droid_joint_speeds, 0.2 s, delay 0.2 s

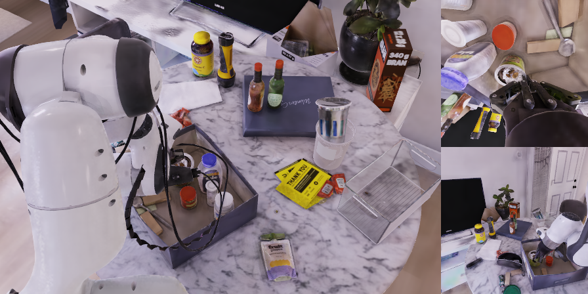R joints 29 32 -7 -141 1 197 -9, 518 190 75, 39 9 -92, -48 87 -12, 7. Camera -121 -228 1039, 60 23 -76, 36 -93 0

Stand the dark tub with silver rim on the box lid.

[0.00, 0.00, 0.00, 0.00, 0.00, 0.01, 0.00, 1.00]
